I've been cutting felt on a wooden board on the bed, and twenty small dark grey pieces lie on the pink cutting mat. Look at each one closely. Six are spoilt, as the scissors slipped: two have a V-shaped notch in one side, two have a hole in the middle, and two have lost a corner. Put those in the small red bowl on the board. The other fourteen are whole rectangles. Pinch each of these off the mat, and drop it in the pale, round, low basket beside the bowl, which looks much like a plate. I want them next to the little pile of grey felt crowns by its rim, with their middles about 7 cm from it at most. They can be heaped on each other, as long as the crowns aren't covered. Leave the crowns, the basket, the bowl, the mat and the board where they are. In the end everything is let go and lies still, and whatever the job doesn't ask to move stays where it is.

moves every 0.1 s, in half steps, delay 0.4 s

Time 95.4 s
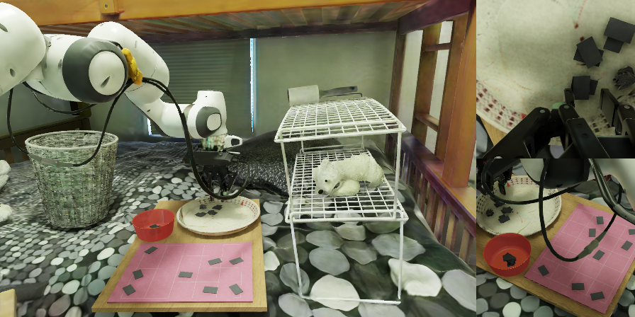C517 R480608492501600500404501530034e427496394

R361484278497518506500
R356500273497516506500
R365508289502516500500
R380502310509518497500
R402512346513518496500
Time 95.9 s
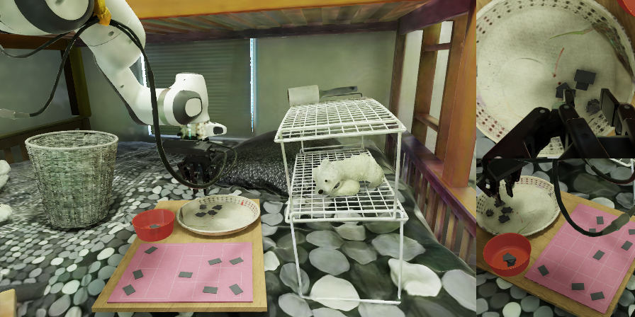C517 R467596474502600501408501538034e421470382

R419524376513518494500
R445538413511516496500
R463548445509514497500
R477550467506510499500
R487550481504506499500
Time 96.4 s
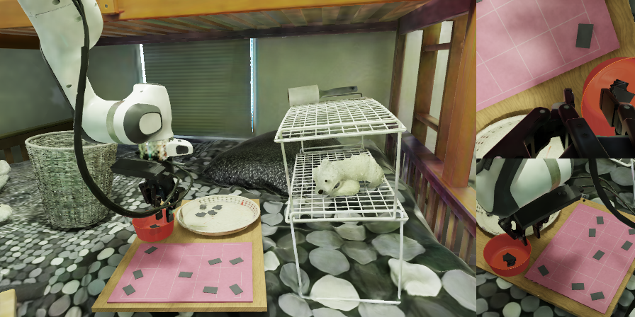C517 R447601443501600500412501547034e412454369

R490546486502502500500
R490540488500500500500
R492530490
R493522495500500498500
R494514499
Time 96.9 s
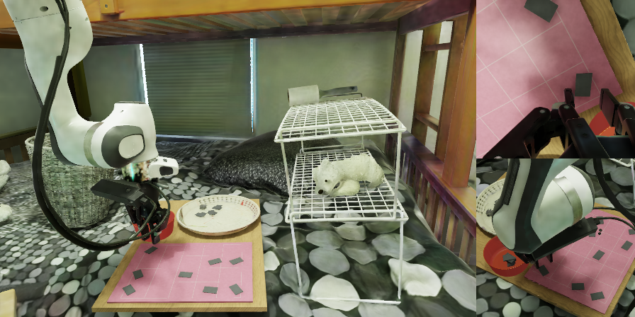C517 R441609433501600502415500553034e411453369

R496510501
R497506504
R499504504
R501504504
R501502504
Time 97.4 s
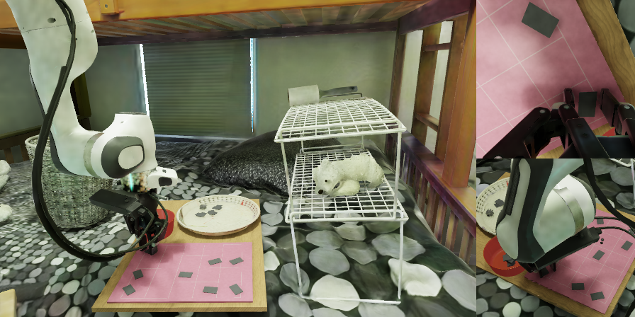C517 R439614430499600499416500554034e412456372

hold
hold
hold
R499500496
R499498496
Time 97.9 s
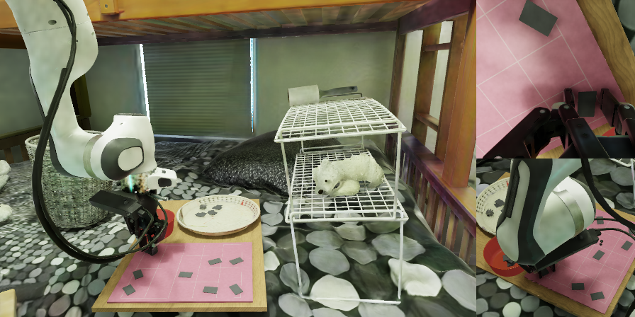C517 R439615431500600500416500554034e412456372

R499498496
R499498496
R499498496
R499498496
R499496496
